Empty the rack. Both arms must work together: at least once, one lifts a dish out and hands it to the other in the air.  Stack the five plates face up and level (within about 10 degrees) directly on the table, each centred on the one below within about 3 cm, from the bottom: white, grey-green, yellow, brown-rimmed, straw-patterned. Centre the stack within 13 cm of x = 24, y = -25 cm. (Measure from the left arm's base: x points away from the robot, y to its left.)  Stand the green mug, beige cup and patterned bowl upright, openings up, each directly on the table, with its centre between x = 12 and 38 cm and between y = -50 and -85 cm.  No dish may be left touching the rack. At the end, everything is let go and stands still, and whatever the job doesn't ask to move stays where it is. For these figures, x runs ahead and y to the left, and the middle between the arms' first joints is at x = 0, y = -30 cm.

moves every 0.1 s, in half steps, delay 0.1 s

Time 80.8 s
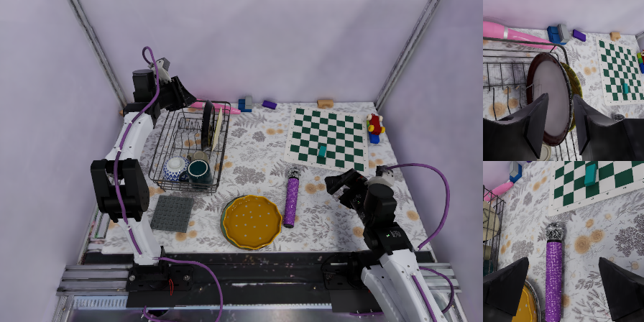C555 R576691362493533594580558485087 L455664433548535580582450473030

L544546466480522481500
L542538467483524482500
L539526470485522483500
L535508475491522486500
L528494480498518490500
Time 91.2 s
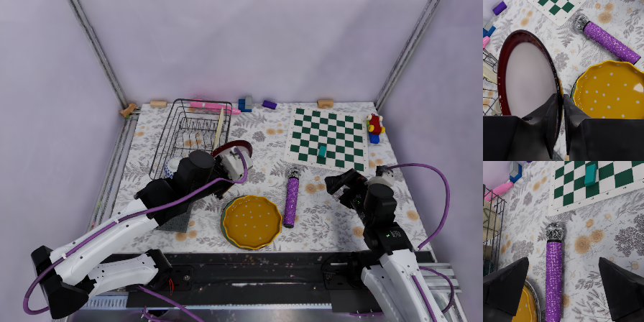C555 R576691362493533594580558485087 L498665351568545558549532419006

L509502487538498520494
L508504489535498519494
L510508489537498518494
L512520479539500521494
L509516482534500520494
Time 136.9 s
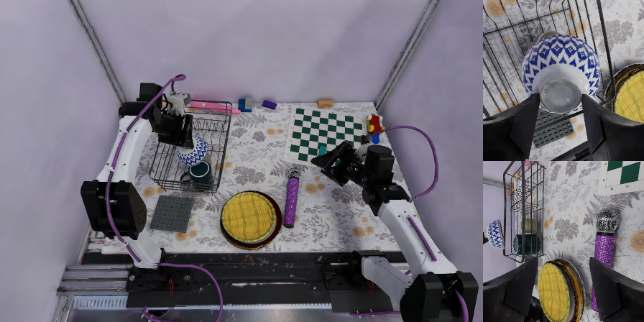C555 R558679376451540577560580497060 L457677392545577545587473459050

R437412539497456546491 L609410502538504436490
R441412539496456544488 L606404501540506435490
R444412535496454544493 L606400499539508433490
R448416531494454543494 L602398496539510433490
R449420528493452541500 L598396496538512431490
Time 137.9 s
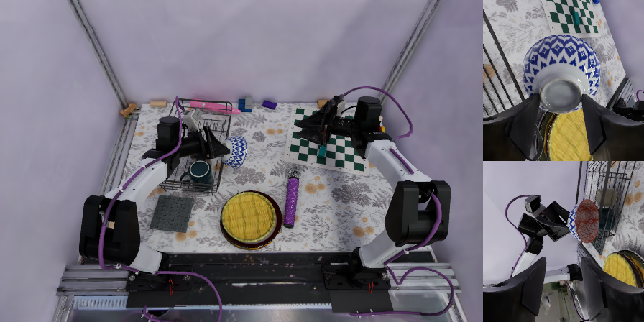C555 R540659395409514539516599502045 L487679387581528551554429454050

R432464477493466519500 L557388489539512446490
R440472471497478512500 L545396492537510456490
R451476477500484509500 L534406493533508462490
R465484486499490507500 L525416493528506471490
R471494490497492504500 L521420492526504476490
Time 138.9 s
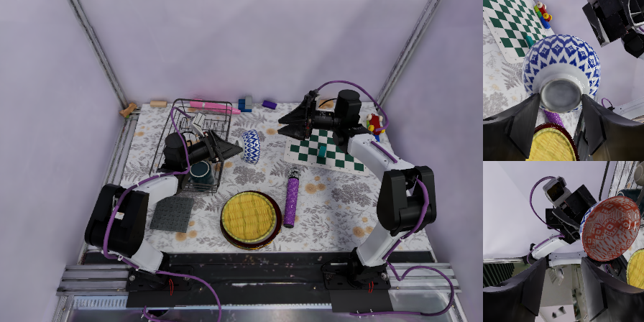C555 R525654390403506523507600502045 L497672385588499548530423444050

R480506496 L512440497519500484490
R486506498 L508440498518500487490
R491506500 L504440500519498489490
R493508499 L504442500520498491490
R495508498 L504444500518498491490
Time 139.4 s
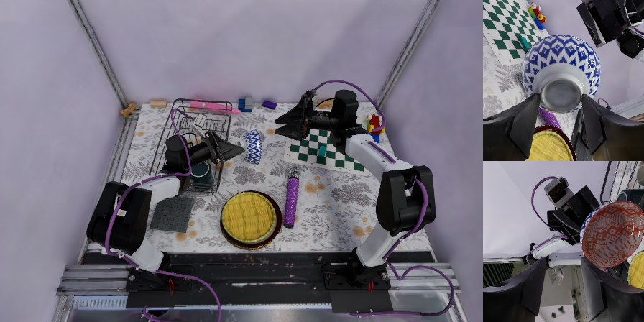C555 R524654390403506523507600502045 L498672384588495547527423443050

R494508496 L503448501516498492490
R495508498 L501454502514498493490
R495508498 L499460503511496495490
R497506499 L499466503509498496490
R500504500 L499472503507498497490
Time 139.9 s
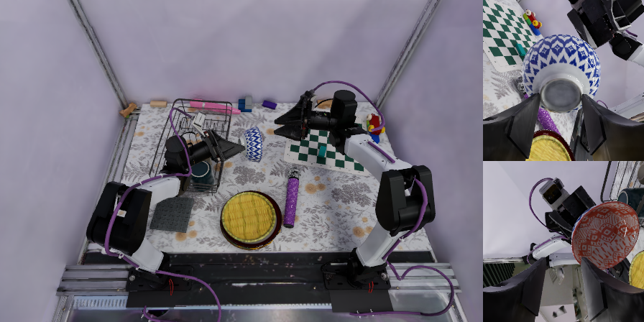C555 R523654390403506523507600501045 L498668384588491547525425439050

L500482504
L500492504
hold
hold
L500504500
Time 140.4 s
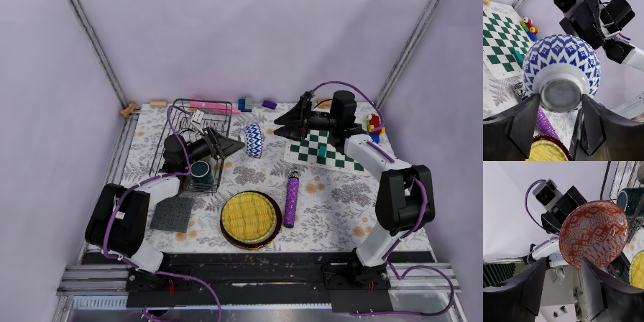C555 R523654390403507523507600501045 L498665384587488547524426437050

L500504500
L500504500
L500504500
L500504500
L500504500
L500504500
L500504500
R487500500 L500504500
R474496501 L500504500
R461494501501500502500 L500504500
R454492502 L500504500
R454490502
R459486502
R465482501508500503500
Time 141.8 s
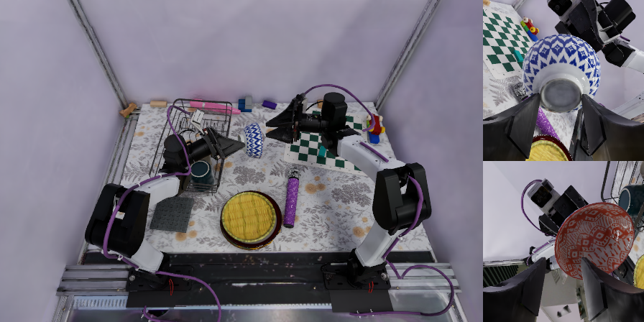C555 R515656389403508522507600497045 L498665384587488547524426437050

R470480501508500503500
R478480504508500503500
R480480505508502503500
R479476503511502504500
R477476502511500504500
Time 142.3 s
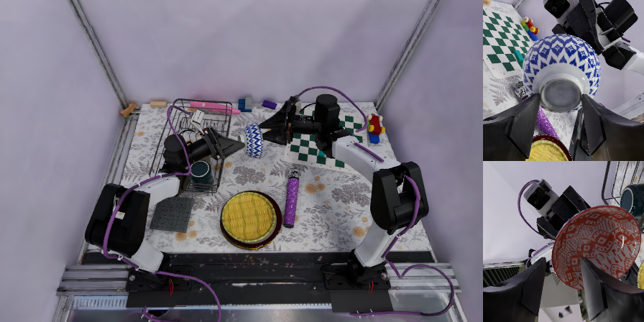C555 R511657388403508522508600496045 L498665384587489547524426437050

R476476500511500504500
R481478502511500504500
R489476505511500504500
R494476505511500504460
R496476506511500504460
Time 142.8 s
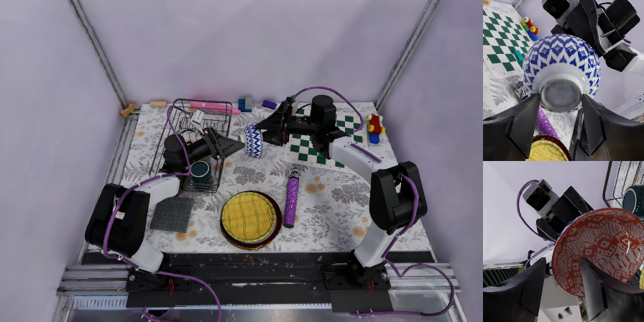C555 R509657388403508521508600496032 L498665384587489547524426437050

R496476506510500502469
R495486504507500501500 L500492500
R495484503 L500492500
R495484503 L500492500
R496486502 L500494500
R496488502 L500496500
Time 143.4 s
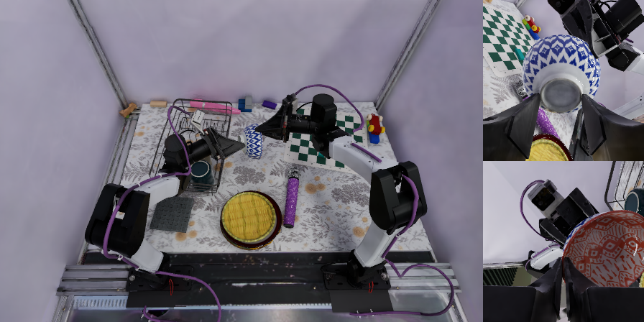C555 R509655388403507522507600499005 L498665385587489548525426438050

R496492500
R497494499 L503502496
L503504496
L503504496
L503504496
L501504497
L501504497
L501504497
L501504497
L501504497
L501504497
L501504497498502501524
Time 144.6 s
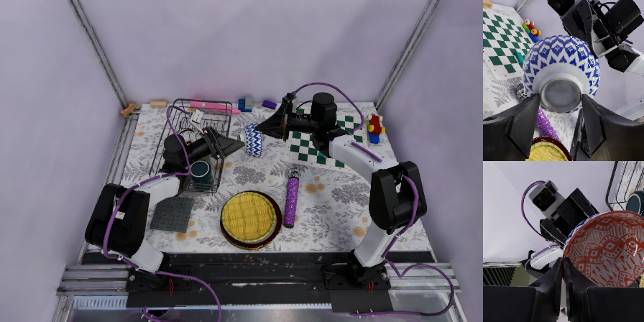C555 R509654388403506522506600501005 L498665385587488548525426437050

L501504497499502503524
L502504499499502503523
R502496495 L501508502
R502494495 L499508503
R502496495 L502508504
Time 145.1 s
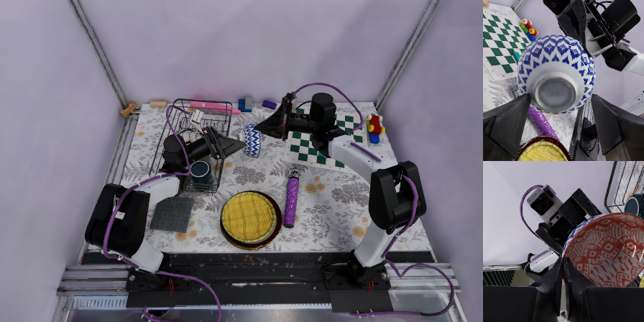C555 R508655389403507524507600500004 L498664385587487547524427436074

R502496495 L501508502
R502496495 L499508503
R502496495 L499506503
R503496496 L481506493
R504496500 L464504484
R523498507 L445510473504502509500
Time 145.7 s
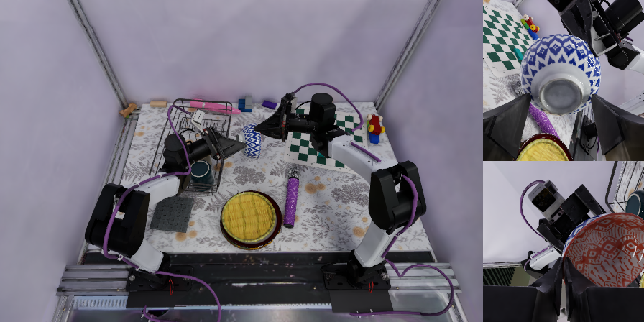C555 R508655388403506522507600500004 L498665384588489546524426437074

R542502513 L432522464507506519500
R564514514504506489497 L437544470507510534490
R583526516507510477497 L452566474508512545490
R592542507512516464497 L465580481507512552484
R591546490516518455497 L466576489510510555491
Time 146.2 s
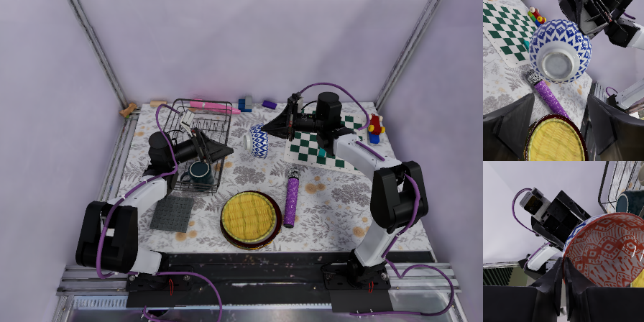C555 R517659391404513524513599500004 L489667379591501542533437430062

R589544473521516450497 L461566496513508556486
R590550471522516448497 L458566495515506555491
R574546478517512457497 L463558493509504542494
R577554481513512456497 L461560492506504541492
R581560479512512455497 L456556496507500543492
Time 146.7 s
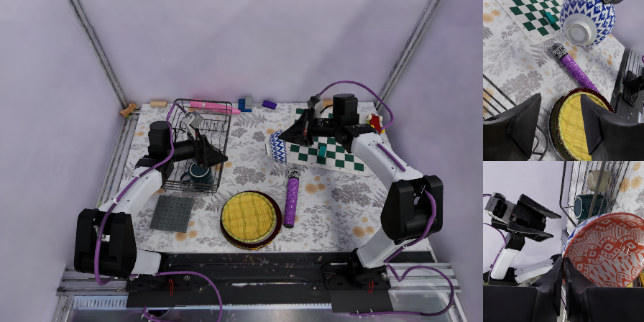C555 R530666388412533534538592509004 L484675379590523537544455422046

R576550478510510460497 L459544502509500538494
R583548474511508457497 L455542503509500542492
R587554468507506455497 L451548503507502543493
R579554470505506458497 L452544505505502539494
R587558468504506456497 L447546505503504543493
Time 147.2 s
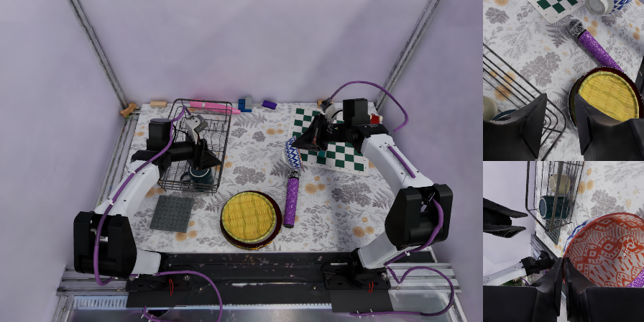C555 R543674387424549541558580512004 L479677379584539538549474417033

R589558464503504454497 L444554502499506545493
R583556465502502457497 L447550501497506541495
R588560461498502454497 L442548499495510542500
R591566459497500453497 L438548496492512544500
R584560458496500458497 L444542498491512537500
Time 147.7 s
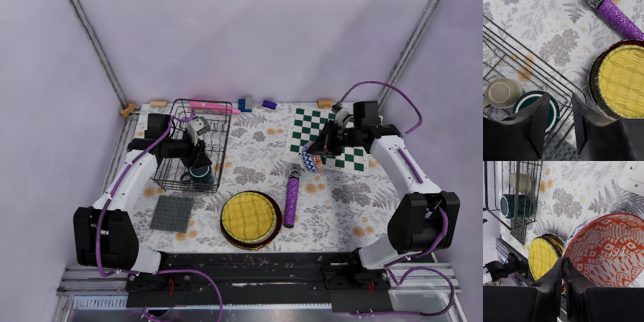C555 R555680385438563546575564514004 L472680380575556535548489413027

R590562457494500454497 L439542493488514539500
R594562456495498452497 L438542490484518541500
R583556456495498456497 L444538489484516536500
R591558455493498452497 L441538488481520535500
R595558453492498451497 L440540480478522537500
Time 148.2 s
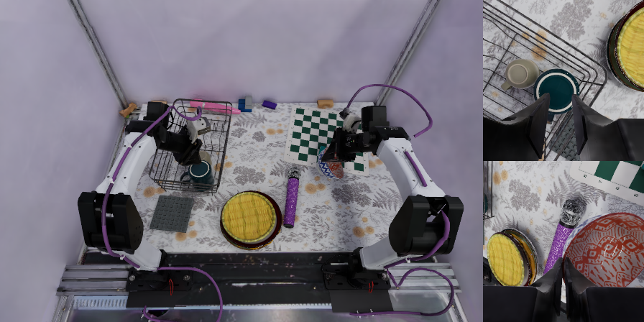C555 R569687382454575548588545515004 L464683382565571526539498408027

R586552457490498456497 L446534484478520533500
R593556454491498453497 L445534482476522533500
R596556455490496451497 L442534476472524533500
R585552455490496456497 L448532478474520530500
R590552457491496453497 L447540476472520531500
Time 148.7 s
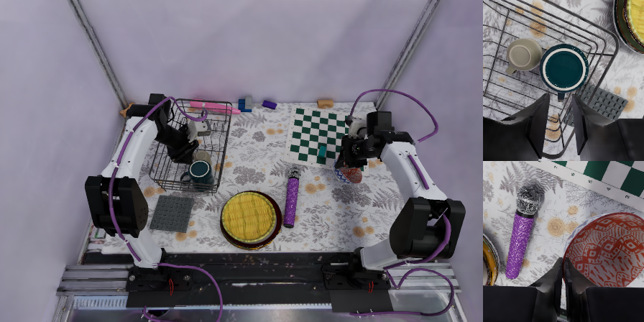C555 R583694379473584547596523515004 L457684384553584513525499403027

R593552458491496449497 L448548474472522533500
R585548460492496455497 L455542475473520528500
R582546468495496456497 L466548479477514522500
R576542473496496460497 L475548476482506513500
R570542476496498460497 L483548477485502510500
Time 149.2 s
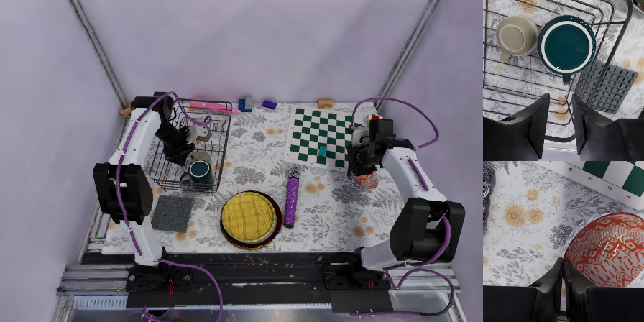C555 R593702376489589545598503518004 L452689383542591503515496401027

R564536476496498464497 L485550478485500505500
R554528479497500470497 L488548479485498505500
R547524478499500474497 L488540484486498504500
R541524479498500477497 L490534485488498503500
R538524478496502478497 L490532485488498503500
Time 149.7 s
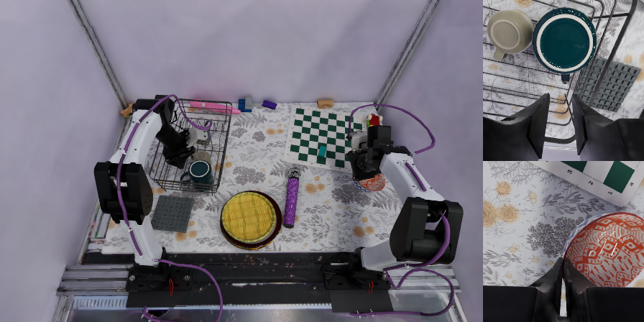C555 R599706375499589546598491519004 L451692383540591501514495401027

R536524478495502480497 L491532482486498502500
R534526479495502480497 L491530482486496502500
R533530476495500480497 L491530482486496502500
R530526475493500481497 L492528484487496502500
R526518476494500483497 L494520487490498502500
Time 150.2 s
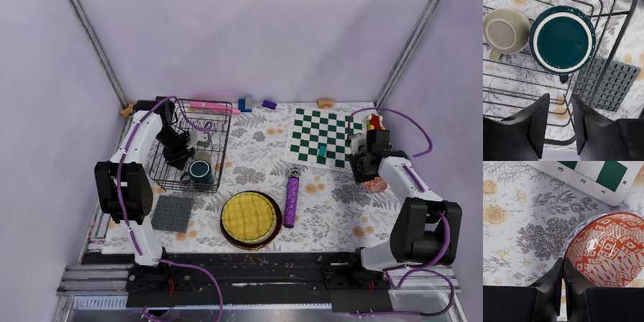C555 R601709375504589546597486519004 L451694381540592498514492401027

R526510479495502485497 L497510493494498501500
R524510480494502487497
R522512476492502488497
R521512475493502490497
R518510478493500490497
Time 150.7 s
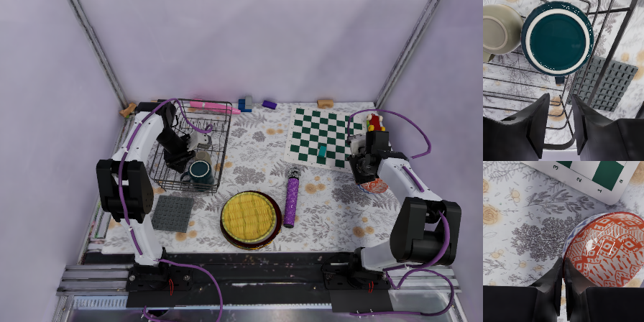C555 R602710375507588546597483519004 L450696380539592496514490402027

R514506482495500494497
R509500491
R506500493
R504502494
R499502494
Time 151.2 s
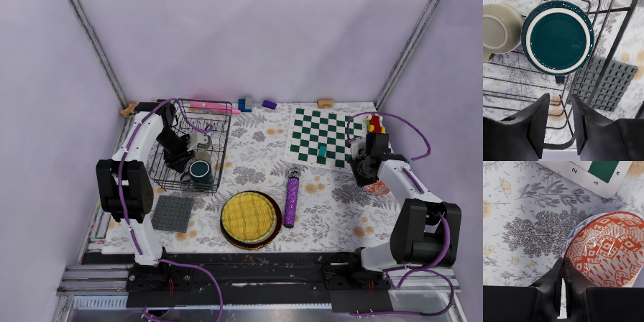C555 R604710373510589545596480520004 L450696380539592496515490402027

R497502495
R498502496
hold
hold
hold
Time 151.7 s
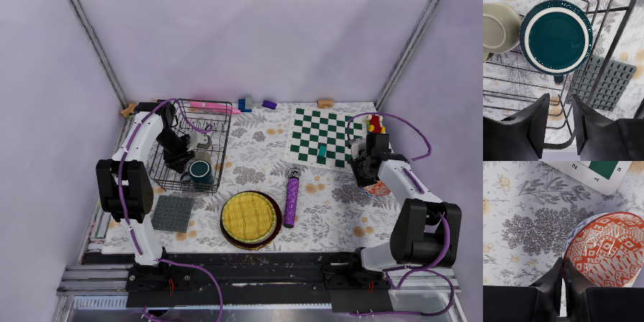C555 R604711372510589544596480520004 L450696380539592496515489402027

hold
R498510501502500495497 L500512500500498500500
R496522502504500489497 L499524498499494498500
R496532502504500485497 L496536497499492498500
R497530508508500483497 L496542497499490498500
R497520517509500487497 L498548505504492498500
R500514522511502490497 L502554513508496498500
R501506522510504493497 L502548514510498498500
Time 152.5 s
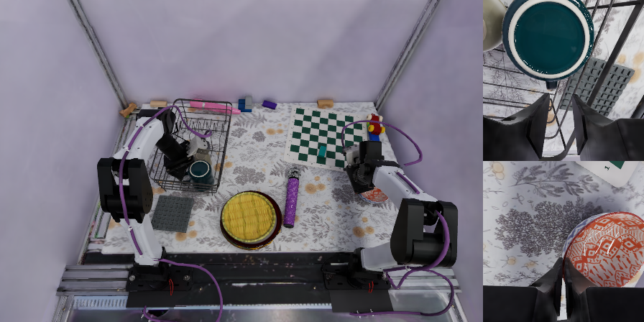C555 R604717370515589543594474521004 L449705377539592492519483403027

R499504521509502496497 L504540518510500498500
R497504517505502497525 L507524519512500497500
R495504513504500498525 L510514515509502496500
R494506512504500498522 L510508513507502497500
R492506506 L510504511507502497500
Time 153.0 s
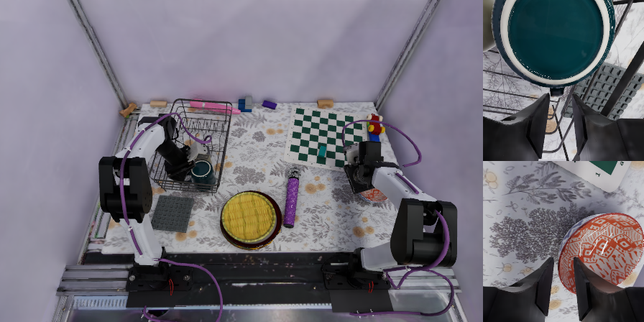C555 R605716372518587546594471518028 L448709378539592494520486403027

R491508504 L511504508505502497500
R493510499 L510504506505502496500
R496512495 L509502505
R499512494 L506500504503500496473
R499508494 L505500502502500499473
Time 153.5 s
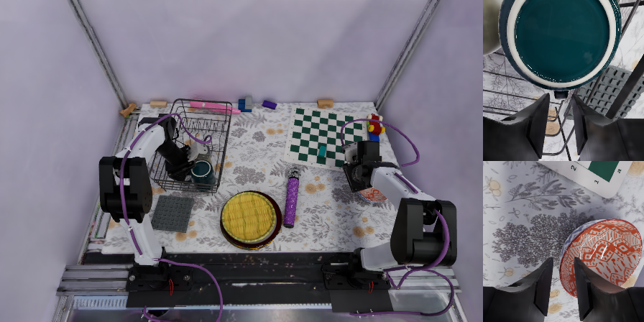C555 R604717373518587547594471518028 L449710379540592496520487403017

R498504496 L504500500502500499483
L499500498500500500488
L498500496500500500488
L498498496500500500488
R499482498
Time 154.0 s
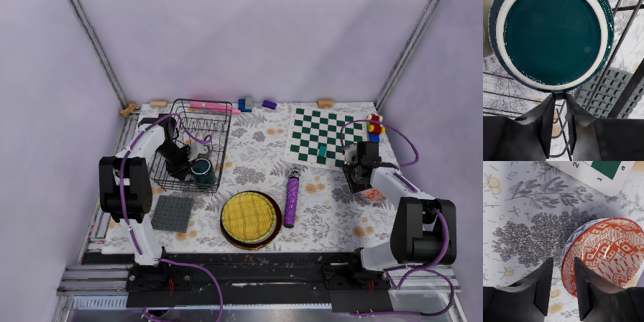C555 R604717372518587546594471518028 L449710380540591497520488403013

R499462498
R496432500498500505500 L499484498
R494402505501500511500 L500470500
R494404512505500511500 L500468500
R476416505503502525500 L501438502
